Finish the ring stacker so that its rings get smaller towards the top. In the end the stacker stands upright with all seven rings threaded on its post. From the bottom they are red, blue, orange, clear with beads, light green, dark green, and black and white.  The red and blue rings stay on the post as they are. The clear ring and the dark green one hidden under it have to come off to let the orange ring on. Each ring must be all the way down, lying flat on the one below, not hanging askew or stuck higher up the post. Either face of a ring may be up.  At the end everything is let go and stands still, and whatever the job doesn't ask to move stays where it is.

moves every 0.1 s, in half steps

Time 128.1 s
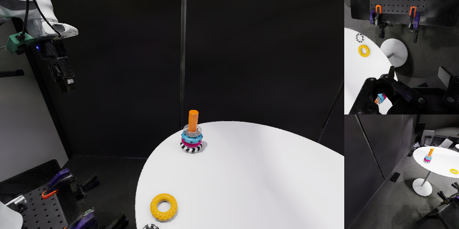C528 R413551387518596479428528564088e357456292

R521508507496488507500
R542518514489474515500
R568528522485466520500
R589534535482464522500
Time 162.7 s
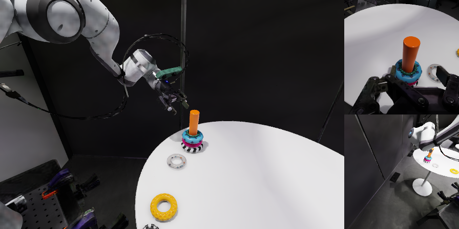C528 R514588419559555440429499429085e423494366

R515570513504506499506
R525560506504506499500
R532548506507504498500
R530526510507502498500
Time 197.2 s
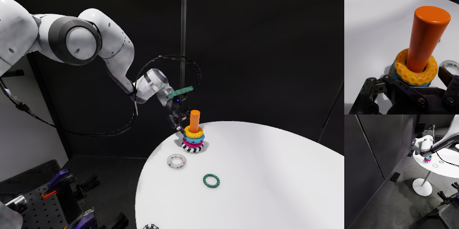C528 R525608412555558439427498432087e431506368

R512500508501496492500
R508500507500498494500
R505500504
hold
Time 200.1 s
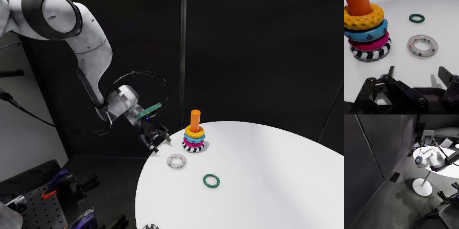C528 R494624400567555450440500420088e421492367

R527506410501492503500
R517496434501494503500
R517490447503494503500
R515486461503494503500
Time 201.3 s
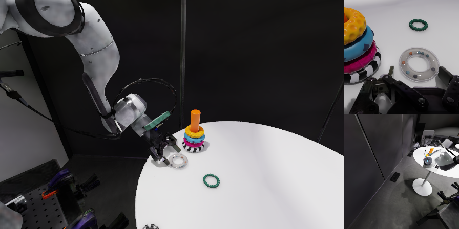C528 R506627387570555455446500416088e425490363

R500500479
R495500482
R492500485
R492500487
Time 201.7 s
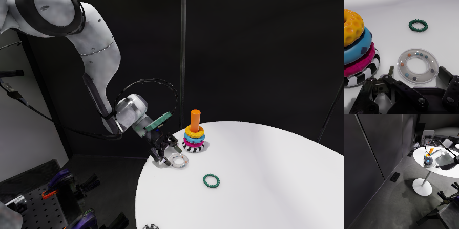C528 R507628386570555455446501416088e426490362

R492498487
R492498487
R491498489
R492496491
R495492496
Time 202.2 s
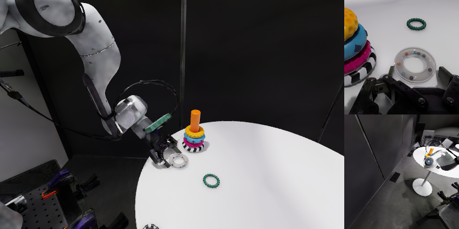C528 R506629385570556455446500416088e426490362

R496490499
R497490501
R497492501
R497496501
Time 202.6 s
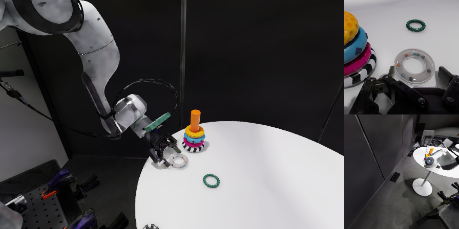C528 R506627384570556455446501416088e426489362

hold
hold
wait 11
R513504500
R521508500
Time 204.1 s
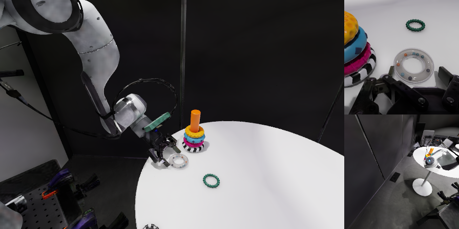C528 R505627384570556455446501416088e426489361

R521508500
R518508504
R513508506499498502474
R510508508499498502474
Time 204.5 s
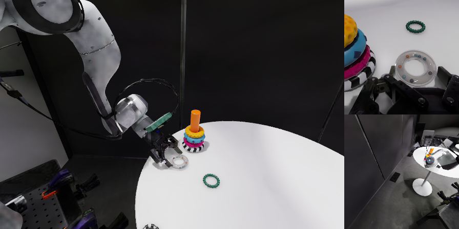C528 R507627384570556455445501416083e426489361

R508508507499498502477
R505508504500500500480
R504508501500500500481
R502508501500500500481
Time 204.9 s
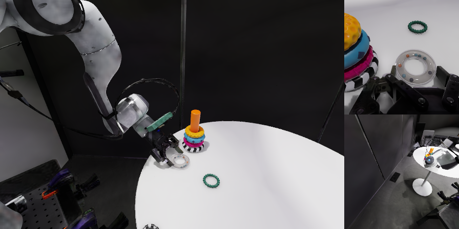C528 R508627385570556455446501416081e427489361

R500508500
R501508498
R499508497
R499508497
R499488497
R499466497
R500432500
R500396500
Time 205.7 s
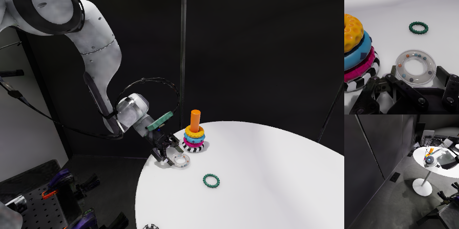C528 R509625386570556456447500415081e426488360

R500358500
R494330494
R482360484
R477356480499506502490
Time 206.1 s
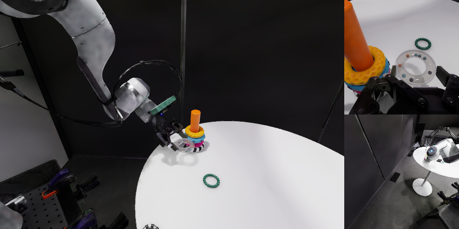C528 R513608389571556458448502415081e422479355

R474356477497506501490
R478344484496506501490
R482330490496506501490
R489328501497506501490
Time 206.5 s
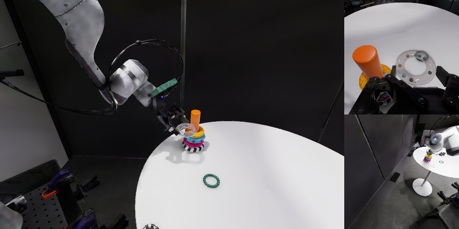C528 R514589391571556458448502414081e417471349

R495332509497506501490
R507366523497508501490
R519400538497508501490
R525434546497508503490
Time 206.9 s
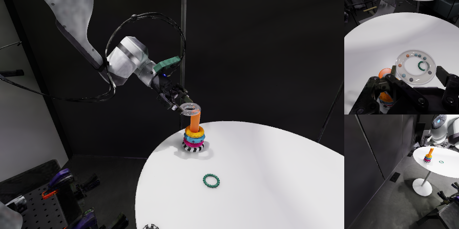C528 R518570397572556458449502414081e413466344

R529478547497508503490
R527510547497508503490
R524530542497508503490
R520534536497508503490
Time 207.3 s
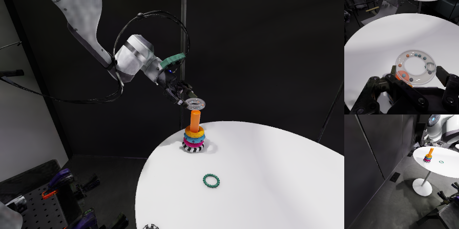C528 R523570404572556459449502414081e416470348

R511522525497510503490
R505514518497510503490
R500508513497510503490
R496504511497508501490
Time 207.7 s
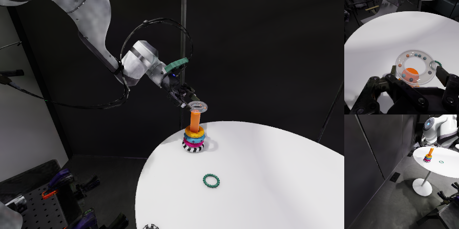C528 R527575408572556458449501414081e420475352

R495504509497508501490
R494504506499508502490
R494502506497508501490
R494502506497508501490
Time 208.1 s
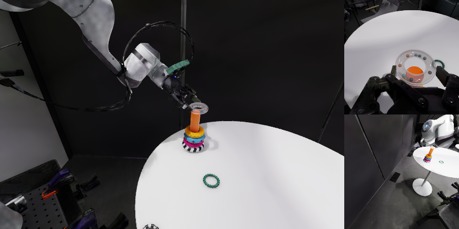C528 R528577410572556458449501414081e421478354

R492500506497508501490
R489496501497508501490
R486490498497508501490
R484488497497508501490
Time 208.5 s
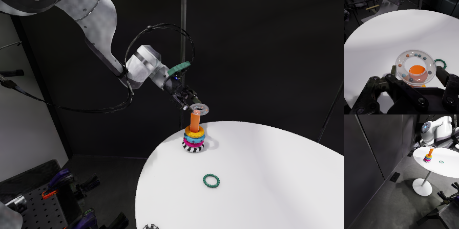C528 R529579411571556458449501414080e422479355

R483486494499508502490
R483486494499508502490
R484488497499506502490
R489490496
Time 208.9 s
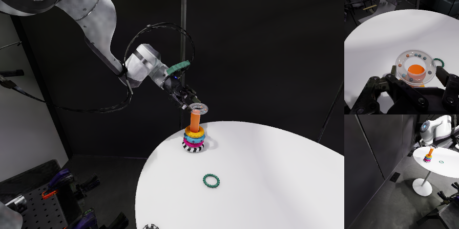C528 R528578411570556456446501416080e422479355

R490492497
R495494496
R497494497
R497494497
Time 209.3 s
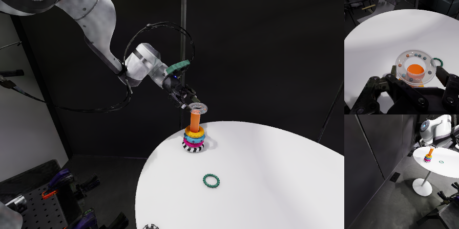C528 R527577410569556455446501416080e422479355

R497496497
R497498497
R497500497
R496502494
R496502494
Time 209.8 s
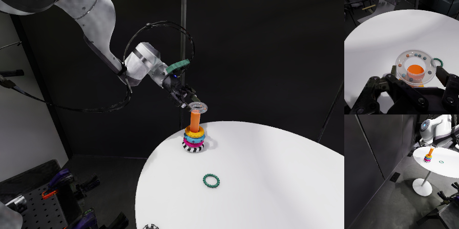C528 R527577411570556455446501416080e422479355

R497500495
hold
hold
hold
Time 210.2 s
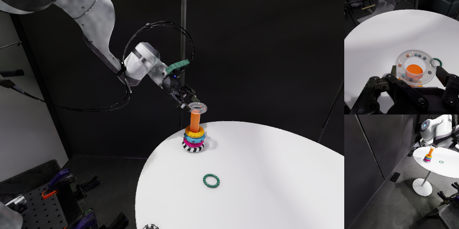C528 R527577410569556455446500416080e421478355

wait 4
R498506506
R498508508
R498514508
R500520506
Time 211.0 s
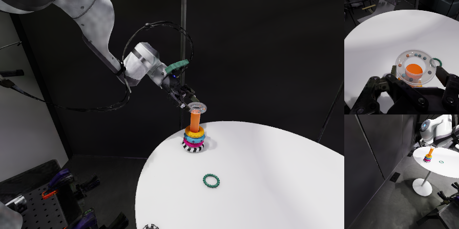C528 R526577410570556455446500416080e421478355

R503524505
R504528506
R506530508
R508532509
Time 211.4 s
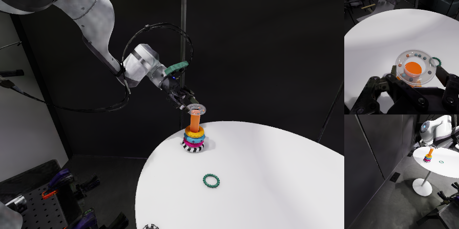C528 R525579410569556455446499416080e421479355

R507550511
R506566513
R508582515
R509586518
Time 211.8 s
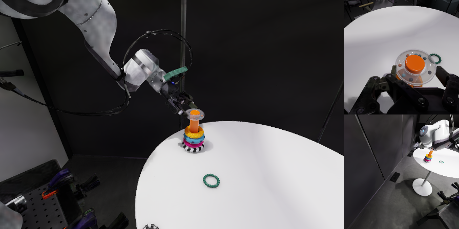C528 R524585409568557454445499417080e422481357

R513570519
R518560521
R522550524504496495490
R524544525504496495490
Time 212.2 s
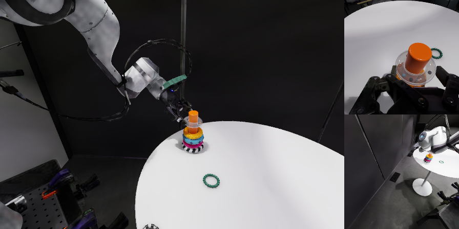C528 R523593408567557453444498417080e424484359

R523542526504496495490
R523536526504496495490
R522534524504496495490
R522534524504496495490
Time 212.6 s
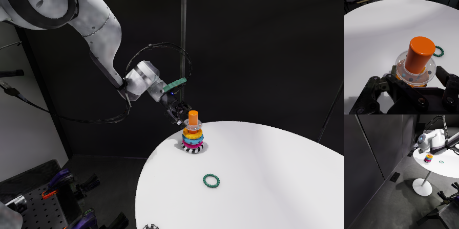C528 R523597409567557453444498417080e424486360

R520534523504496495490
R520536521504496495490
R520530521504496495490
R522524522504496495490
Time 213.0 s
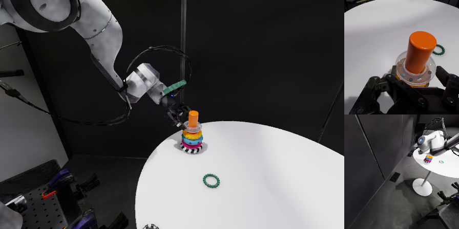C528 R522599409567557453444498417080e425488361

R522520524504496495490
R522516524504496495514
R522516522504496495508
R522516522502496494508
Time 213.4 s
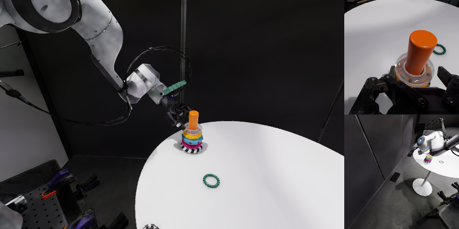C528 R523599410568557454445499417086e425488361

R519516519
R515514513
R508508509
R504502506
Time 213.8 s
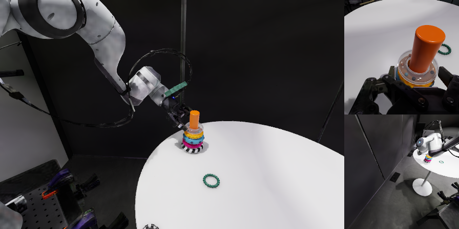C528 R525602411570556455445500416088e426491363

hold
R498496499
R497496497
R497498497
R497498497
R497498497
R497498497
R497498497
R497498497
R497498497
R497498497
R497498497
R497498497
R497498497
R497498497
R497498497
R497496497
R499496497
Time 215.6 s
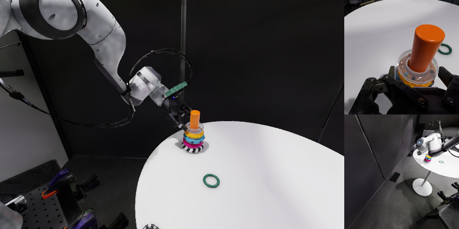C528 R525602412570556455446500416088e426491363

R498496499
hold
hold
hold
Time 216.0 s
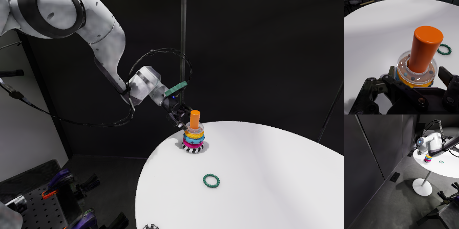C528 R525601412570556455446500416088e426491363

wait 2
R489492507
R479482514
R460464519
R443448521
R428444494
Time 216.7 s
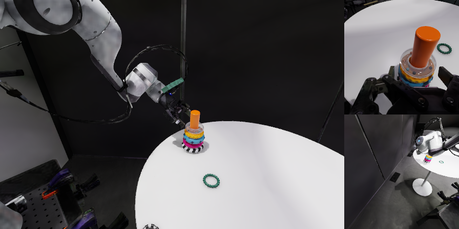C528 R521597416571556457448501415088e423488362

R418446463
R419454440499508502500
R430472412499508502500
R441484397499510502500
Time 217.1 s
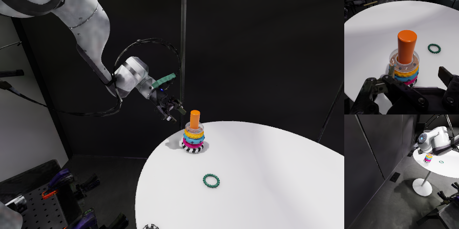C528 R512592410571556457448501415088e418479358

R452494390499510502500
R468498410500506500500
R480504413502508501500
R486508413503508499500
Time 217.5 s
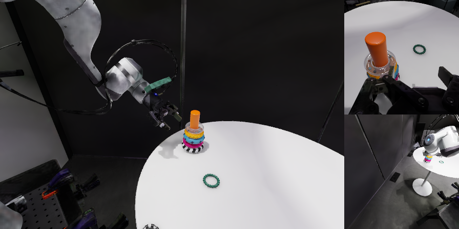C528 R506592396568556453444499417088e415473353

R490512408504512499500
R494508427504510499500
R497510425504510499500
R500510422503510497500
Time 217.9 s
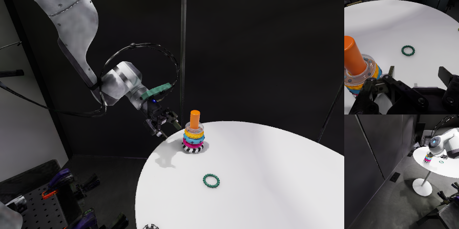C528 R504595384566556450440498420088e415470349

R501514414503510497500
R502512429503508497500
R505512428504510499500
R507512427504510499500
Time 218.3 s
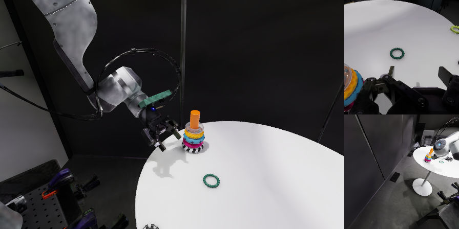C528 R503598371563556446436498423088e416469346

R508514416505512497500
R510510432503508497500
R510512430503510497500
R511514428503510497500
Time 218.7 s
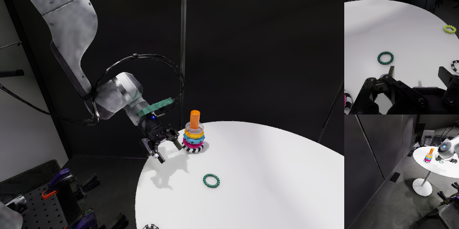C528 R503601359560556443432498427088e417468344

R513516420503512497500
R515512435503508497500
R516512432503510497500
R517514428503510497500
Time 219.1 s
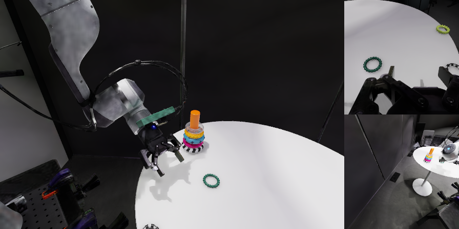C528 R503604348557556440428498430088e418468342

R518516420503512497500
R519512435503510497500
R520516431503510497500
R524518428503510497500
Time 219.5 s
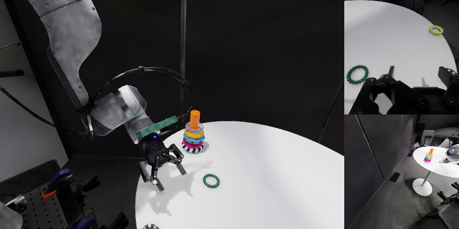C528 R503607336554556437425499434088e420467339

R524522420503510497500
R524520432503510497500
R527522431501510496500
R530526428501510496500
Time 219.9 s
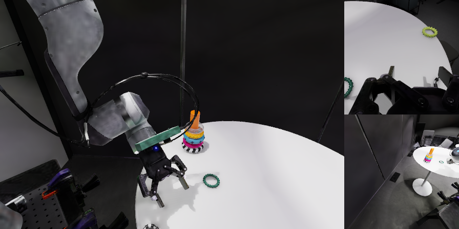C528 R504609324551557435421499438088e423468337

R532530420501512496500
R531528432501510498500
R534528429501510498500
R537528426501510498500
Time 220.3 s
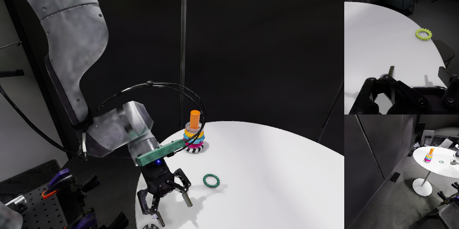C528 R505612313547557433418499442088e426469335

R539530418499512496500
R539526433499510496500
R544528430499510496500
R551528428499510496500
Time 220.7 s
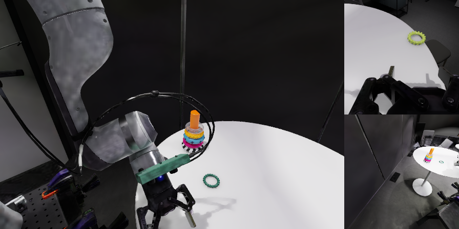C528 R505615301543557430415499447088e430471332

R556530417499510496500
R554526431499508496500
R556526426499508496500
R557526428499508496500
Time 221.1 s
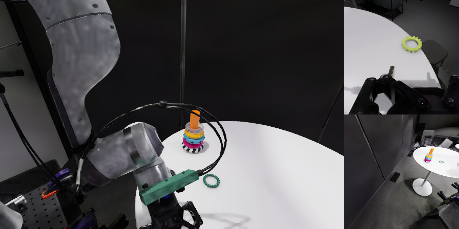C528 R508617290539557428413498451088e434473330

R558524431499508496500
R557524434499508496500
R551520453499506496500
R550518462497504495500
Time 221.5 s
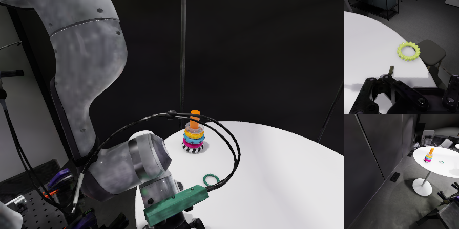C528 R510619281536558427410499456088e438476328

R548514467497504495500
R550514470497504495500
R547512471499504496500
R545512473499504496500
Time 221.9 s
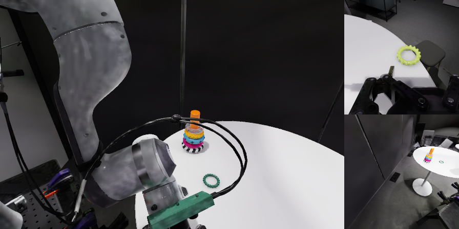C528 R512620278534557426409499458088e439477327

R543512472
R542512474499504497500
R542512474
R541512478
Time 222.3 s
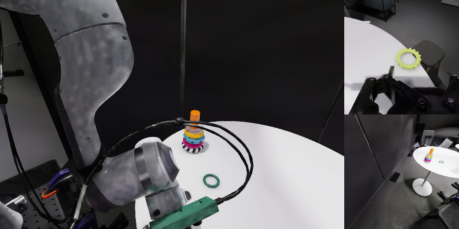C528 R513620275533557425409500459088e440478326

R537510483
R535510488
R535508490
R534508492
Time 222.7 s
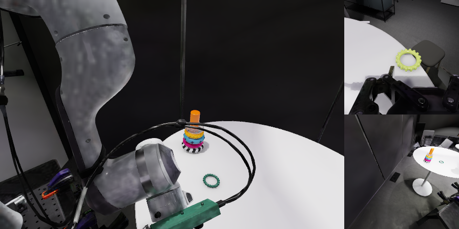C528 R514621274533558425408500460088e441479326

R534508492
R532508493
R523508495
R513506498
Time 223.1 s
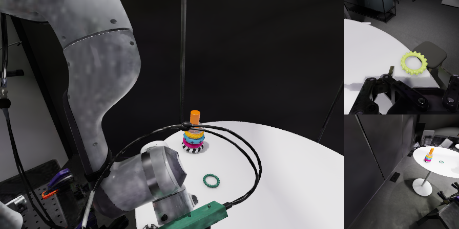C528 R518622273534556425409500459088e443481326

R504502501
R499500504
R494496504
R494496504
R495496503
R493496502
R494494500
